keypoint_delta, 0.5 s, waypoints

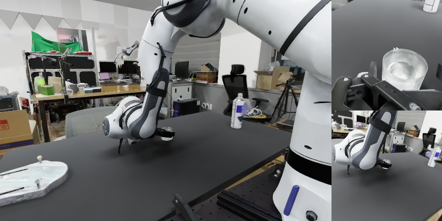R 10 321 841, 67 31 67, 71 -3 -70, 88. Camera 358, 0 24 97, 100 0 0

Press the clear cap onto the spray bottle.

R503504503520499477467505535
